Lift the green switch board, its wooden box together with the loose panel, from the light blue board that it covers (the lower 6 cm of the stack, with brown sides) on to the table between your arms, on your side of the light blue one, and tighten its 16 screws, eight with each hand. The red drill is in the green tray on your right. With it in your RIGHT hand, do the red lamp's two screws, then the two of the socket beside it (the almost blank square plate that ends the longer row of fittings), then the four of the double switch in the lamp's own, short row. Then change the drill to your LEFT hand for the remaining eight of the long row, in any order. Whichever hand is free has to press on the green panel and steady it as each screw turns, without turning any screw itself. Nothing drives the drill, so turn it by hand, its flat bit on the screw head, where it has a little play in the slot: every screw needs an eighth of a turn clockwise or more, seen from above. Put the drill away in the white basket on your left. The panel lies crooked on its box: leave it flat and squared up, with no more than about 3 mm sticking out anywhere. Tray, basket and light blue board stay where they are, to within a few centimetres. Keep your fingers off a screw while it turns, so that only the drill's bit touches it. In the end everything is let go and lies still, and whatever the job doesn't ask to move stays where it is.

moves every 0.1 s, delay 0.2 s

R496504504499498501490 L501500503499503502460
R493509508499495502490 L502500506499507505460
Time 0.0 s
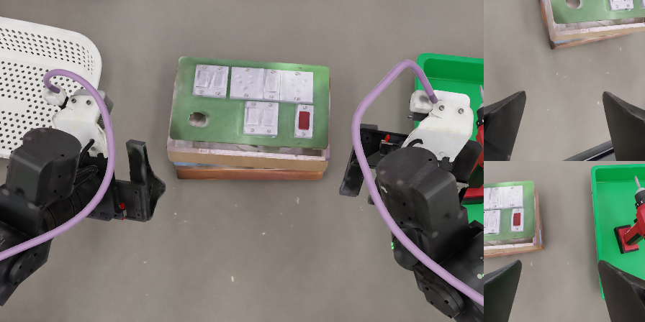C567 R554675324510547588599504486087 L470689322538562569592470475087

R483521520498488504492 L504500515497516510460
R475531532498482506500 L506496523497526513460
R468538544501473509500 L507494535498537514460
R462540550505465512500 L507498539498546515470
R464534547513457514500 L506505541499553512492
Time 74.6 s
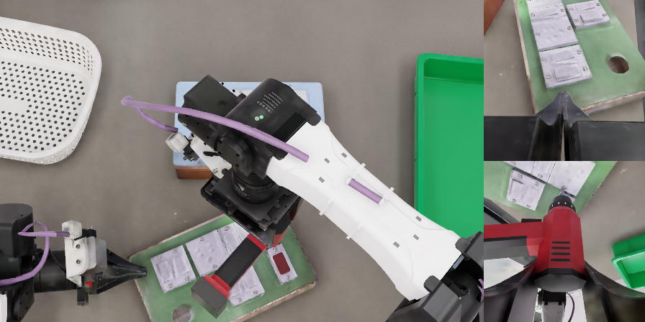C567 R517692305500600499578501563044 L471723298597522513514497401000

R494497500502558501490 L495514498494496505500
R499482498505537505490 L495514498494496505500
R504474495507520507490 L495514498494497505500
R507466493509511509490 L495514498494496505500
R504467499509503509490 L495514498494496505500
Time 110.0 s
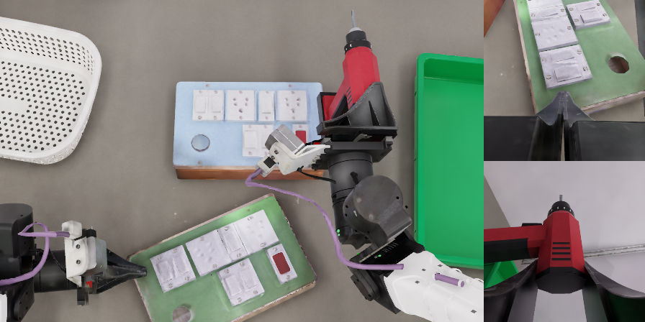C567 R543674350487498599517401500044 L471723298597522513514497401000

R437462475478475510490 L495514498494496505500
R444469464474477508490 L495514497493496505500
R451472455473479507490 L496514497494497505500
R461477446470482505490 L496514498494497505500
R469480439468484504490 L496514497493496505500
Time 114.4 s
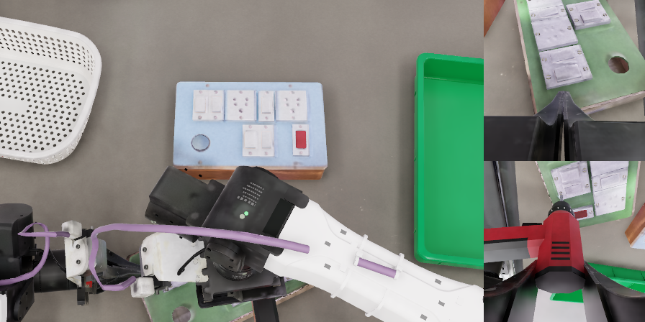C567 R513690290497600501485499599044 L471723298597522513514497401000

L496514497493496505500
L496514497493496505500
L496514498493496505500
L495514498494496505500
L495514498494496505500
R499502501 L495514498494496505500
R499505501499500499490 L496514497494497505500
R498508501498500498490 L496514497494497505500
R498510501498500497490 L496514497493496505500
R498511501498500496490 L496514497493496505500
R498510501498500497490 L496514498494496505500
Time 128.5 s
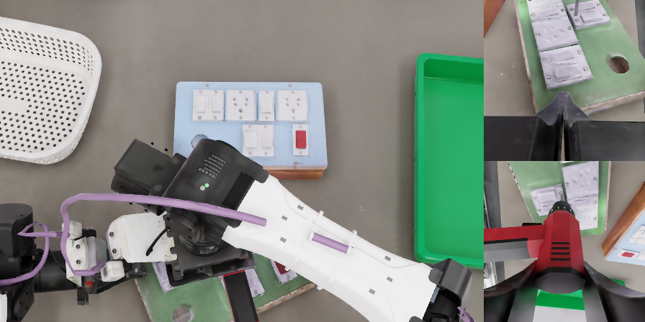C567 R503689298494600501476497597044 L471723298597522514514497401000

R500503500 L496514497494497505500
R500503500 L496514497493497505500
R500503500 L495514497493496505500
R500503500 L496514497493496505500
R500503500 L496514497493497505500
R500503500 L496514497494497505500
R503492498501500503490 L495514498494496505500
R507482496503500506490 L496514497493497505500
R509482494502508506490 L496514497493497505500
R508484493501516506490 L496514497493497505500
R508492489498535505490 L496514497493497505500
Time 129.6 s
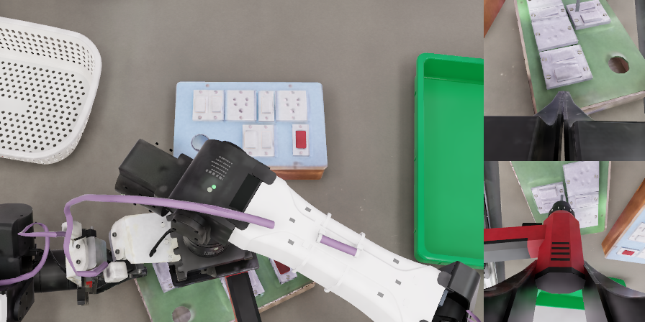C567 R505686297492600503476496597044 L471723298597522514514497401000

R509502484494552503490 L496514497493497505500
R509505480492567502490 L496514497493496505500
R507503479492577504490 L496514497493496505500
R502501482493579505490 L496514497493496505500
R499501484494579505490 L495514498494496505500
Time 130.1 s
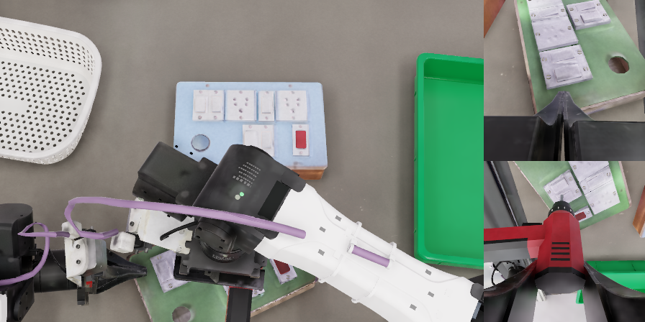C567 R508685290492600503528499596044 L471723298597522514514497401000

R492506492495564503490 L495514498494496505500
R487514498496550500490 L495514498494496505500
R485517503497532499490 L496514497494497505500
R486519505497520498490 L496514497493497505500
R487518506498511498490 L496514497493496505500
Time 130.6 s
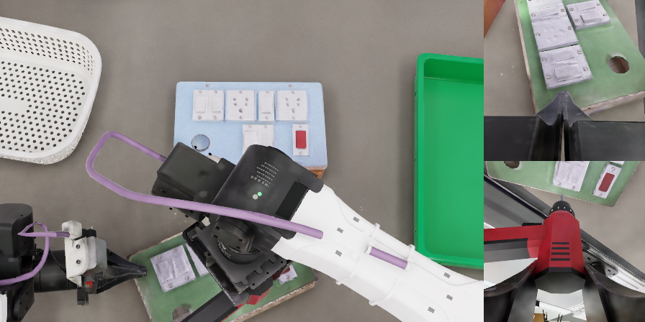C567 R510685285494600503581503559044 L471723298597522514514497401000

R489517507498507498490 L496514497493497505500
R490515507499505499490 L496514497493497505500
R491512507499504500490 L495514498494496505500
R491512507499504500490 L496514497493496505500
R491512507499503500490 L496514497493497505500
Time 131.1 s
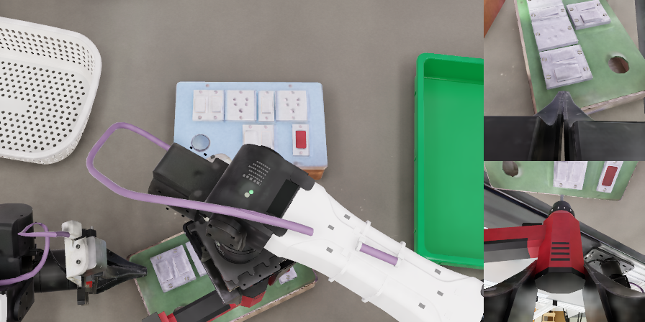C567 R509686285496600502587503550044 L471723298597522514514497401000

R491511506 L496514497494497505500
R493508503 L495514498494496505500
R496504501 L496514497493496505500
L496514497493497505500
R501499499 L496514497493497505500
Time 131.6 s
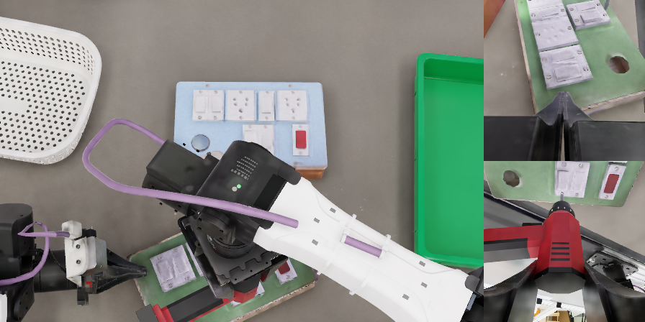C567 R506690287496600502588502547044 L471723298597522514514497401000

R502498499 L495514498494496505500
R502498499 L496514497493497505500
R502498499 L496514497493497505500
R502498499 L496514497493497505500
R502498499 L496514497493497505500
R502498499 L496514497493497505500
R502499499 L496514497493496505500
R502499499 L496514497493497505500
R502499499 L496514497493497505500
R501498499 L495514497494496505500
R501498499 L496514497493497505500
R501498500 L496514497493497505500
L496514497494497505500
L496514497493497505500
L496514497493497505500
L496514497493496505500
L496514497493497505500
L496514497493497505500
L495514498494496505500
L496514497493496505500
R500498499 L496514497493497505500
R500498498 L496514497493497505500
R500499497 L495514498494496505500
R500499497500499500490 L496514497493496505500
R500500497 L496514497493497505500
R500501497 L496514497494497505500
R500501497 L495514497494496505500
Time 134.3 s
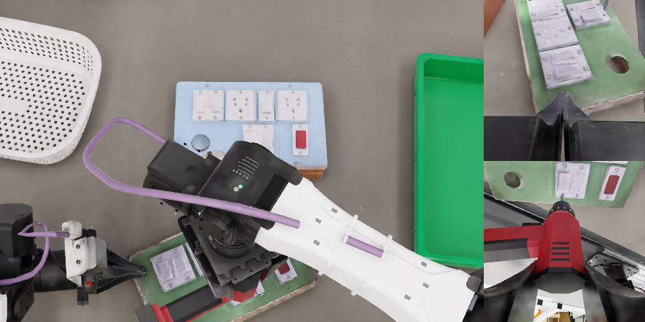C567 R506689287496600502588503547044 L471723298597522514514497401000

R500501497 L496514497493496505500
R500501498 L496514497493497505500
R500501498 L496514497493497505500
R500501498 L495514498494496505500
L496514497493497505500
L496514497493497505500
L496514497493497505500
L496514497493497505500
L496514497493497505500
L496514497493497505500
L496514497494497505500
L496514497493497505500
R500503501 L496514497493497505500
R499506501499500498490 L496514497493497505500
R498509501499500497490 L496514497493497505500
R497510502498500497490 L496514497494497505500
R497510502498500497490 L496514497493497505500
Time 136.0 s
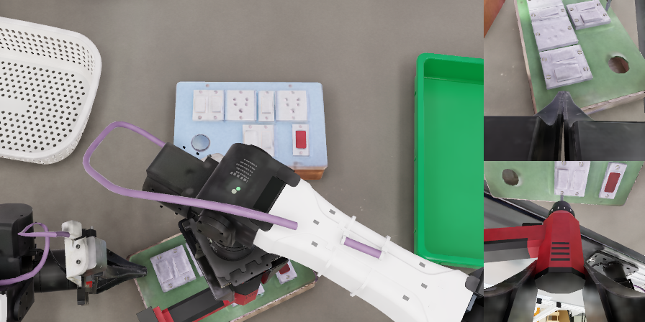C567 R507690286497600501588502547044 L471723298597522514514497401000

R496513503498500496490 L496514497493496505500
R496516503497500495490 L496514497493497505500
R496516503497500496490 L496514497493496505500
R496517503497500495490 L495514498494496505500
R496517503497500495490 L495514497493496505500
R496516503497500495490 L495514498494496505500
R496516503497500495490 L496514497494497505500
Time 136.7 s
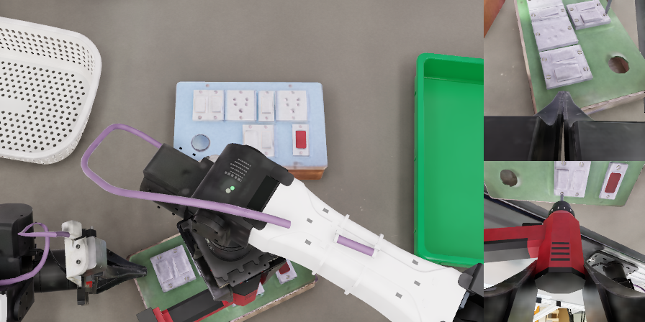C567 R507691286498600500588501547044 L471723298597522514514497401000

R496516503497500495490 L496514497493497505500
R496516503497500495490 L496514497493497505500
R496516503497500495490 L496514497493497505500
R497516503498500496490 L496514497493497505500
R498516502498500496490 L496514497493497505500
R499516501498500496490 L496514497493496505500
R498516501498500496490 L496514497493497505500
R500506501500500499490 L496514497493497505500
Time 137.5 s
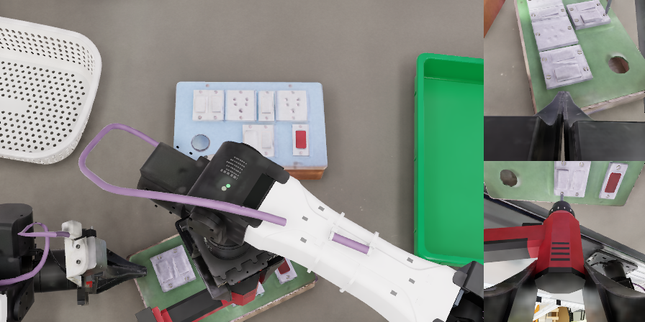C567 R506691286499600500588501547044 L471723298597522514514497401000

R502497500501500502490 L495514498494496505500
R501495501502500503490 L496514497493496505500
R501493501502500503490 L496514497493497505500
R501494501502500503490 L496514497493497505500
R501494501502500503490 L495514498494496505500
R501494501502500503490 L496514497493497505500
R501494501502500503490 L496514497493497505500
R501494501502500503490 L496514497493497505500
R501494501502500503490 L496514497493496505500
R501494501502500503490 L496514497493496505500
R500494502502500503490 L496514497493497505500
R499495502 L495514498494496505500
R499497502 L495514498494496505500
L496514497493497505500
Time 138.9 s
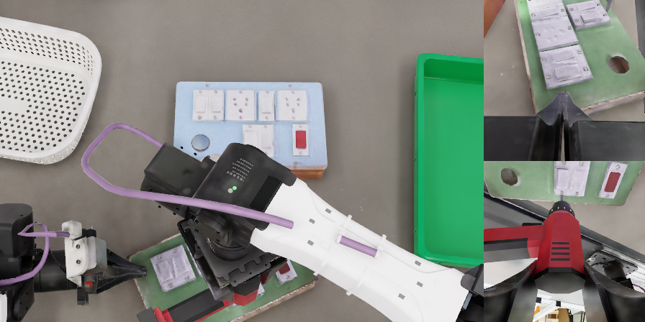C567 R507690286497600501588502547044 L471723298597522514514497401000

L496514497493497505500
L496514497493497505500
L496514497493497505500
L496514497493496505500
R499503500499500499490 L496514497493496505500
R499506500498500498490 L496514497493497505500
R498509501498500497490 L495514498494496505500
R498512501498500496490 L495514498494496505500
R497515501497500495490 L496514497493497505500
R497518501496500494490 L496514497493497505500
R497517501496500494490 L496514497493497505500
R497519501496500494490 L496514497493497505500
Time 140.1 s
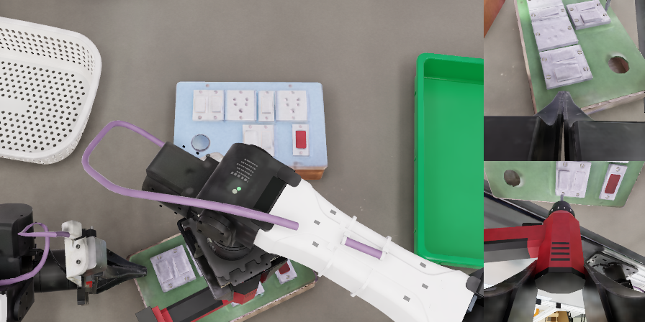C567 R506690286497600501588502548044 L471723298597522514514497401000

R497518501496500494490 L496514497493497505500
R497517501497500494490 L496514497493497505500
R497517501497500494490 L496514497493497505500
R497517501497500494490 L496514497493497505500
R498516501497501494490 L496514497493496505500
R498516501497501495490 L496514497494497505500
R498516501497501495490 L496514497493497505500
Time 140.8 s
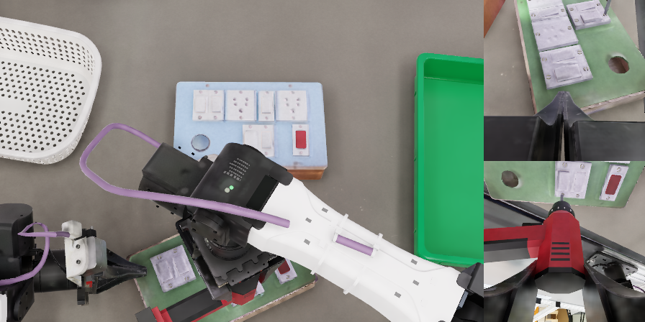C567 R506691287498600501588501548044 L471723298597522514514497401000

R498516501497500495490 L495514498494496505500
R498516500497500495490 L496514497493496505500
R498516501497510495490 L496514497493497505500
R497516501497520495490 L496514497493497505500
R497516501497540495490 L495514498494496505500
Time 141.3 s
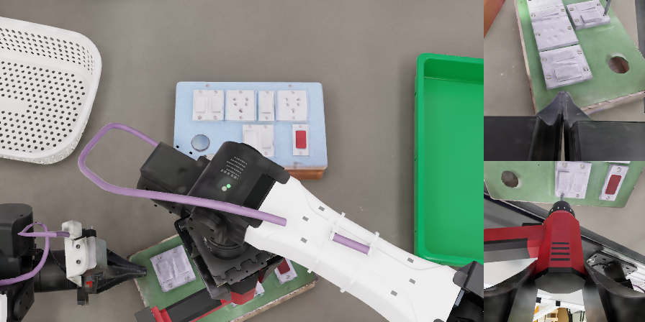C567 R506691287499600500588501548044 L471723298597522514514497401000

R496516502497556494490 L496514497493497505500
R496516503497569494490 L496514497493497505500
R496516503498575494490 L496514497493497505500
R496516502498578493490 L496514497493496505500
R495516502498579493490 L496514497493497505500
